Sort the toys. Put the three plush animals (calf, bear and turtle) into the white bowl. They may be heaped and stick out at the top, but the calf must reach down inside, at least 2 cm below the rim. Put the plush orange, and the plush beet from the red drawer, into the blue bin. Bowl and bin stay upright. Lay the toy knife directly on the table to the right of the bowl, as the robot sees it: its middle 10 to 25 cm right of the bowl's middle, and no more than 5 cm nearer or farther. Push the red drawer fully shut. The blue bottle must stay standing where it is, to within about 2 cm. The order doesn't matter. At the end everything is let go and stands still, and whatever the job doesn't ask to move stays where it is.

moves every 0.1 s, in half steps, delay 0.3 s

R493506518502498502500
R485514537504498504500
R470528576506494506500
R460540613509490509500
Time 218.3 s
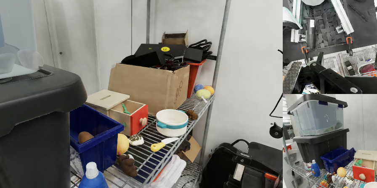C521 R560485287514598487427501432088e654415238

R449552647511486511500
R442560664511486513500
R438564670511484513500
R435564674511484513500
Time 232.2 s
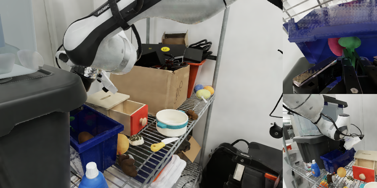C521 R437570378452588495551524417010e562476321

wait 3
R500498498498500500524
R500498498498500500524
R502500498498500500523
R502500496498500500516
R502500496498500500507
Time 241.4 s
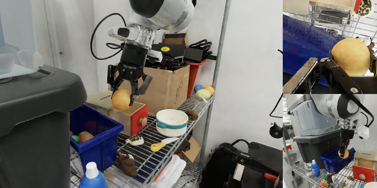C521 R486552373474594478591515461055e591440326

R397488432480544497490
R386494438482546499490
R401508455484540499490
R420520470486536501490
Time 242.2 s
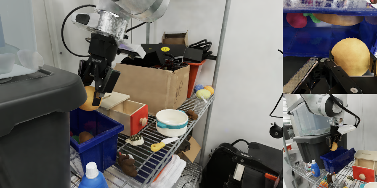C521 R466547357472593476574504433055e581440321

R470578502497506508490
R472578502500506506490
R474572504500504506490
R476568504502504506490
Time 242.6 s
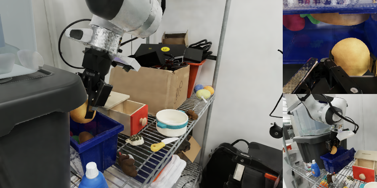C521 R462556355472592475571502430055e577446322

R477558506502502506490
R479550507504502506490
R481538509504502506490
R483528511504500506490
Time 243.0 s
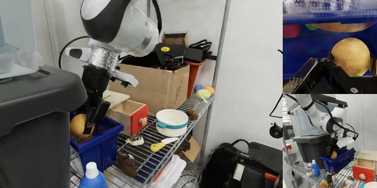C521 R461567354471592474570501429055e574453323

R485518511504500506490
R487510513506500506490
R489506513506500506490
R491504511506500504490
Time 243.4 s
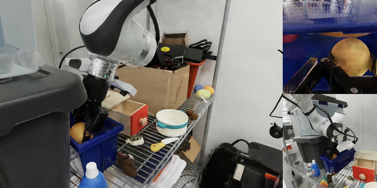C521 R459572354471592473569501428055e572456324

R491504511504500504490
R491504511504500504490
R493504510
R496504506
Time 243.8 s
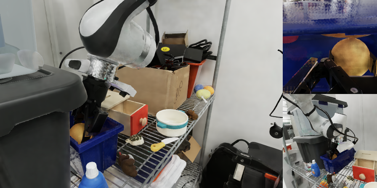C521 R459573354470592474569502428055e572457324

R498504502
hold
hold
hold
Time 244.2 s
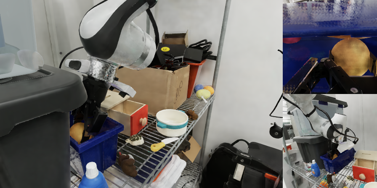C521 R458573355469592475569504428055e572458324

hold
R500498498500500500518
R500498498500500500518
R500498498500500500518
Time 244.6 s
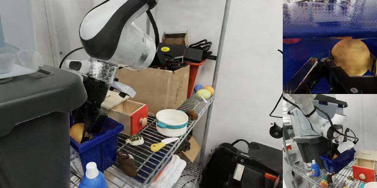C521 R458574355468592475569504428055e572458324

R500498498500500500513
R502498500500500500505
hold
hold
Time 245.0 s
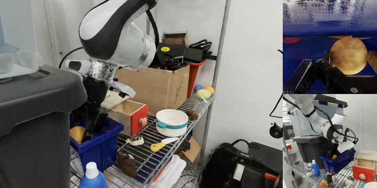C521 R458573355468592475569504428071e572458324

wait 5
R506478502
R512456507
R523426512
R535402513
R550410502496504498500
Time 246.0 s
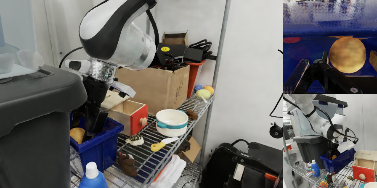C521 R458573356468592475569505428074e572457324

R561426488494508496500
R576452471494526494500
R587474460495544492500
R604490449495564492500
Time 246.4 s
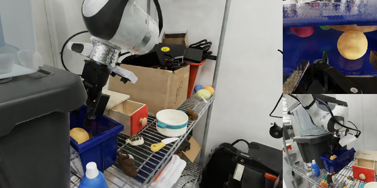C521 R459561360466591478567508426074e575451323

R620500443497578492500
R637506440497586490500
R645506440499590488500
R647502440499590488500
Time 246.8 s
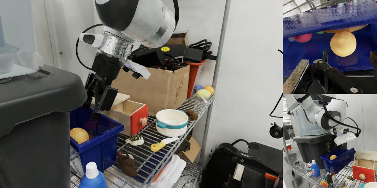C521 R467558359462591483551505414074e580440320

R641498438499590490500
R625496441499582492500
R612498444499576492500
R586504454498562494500
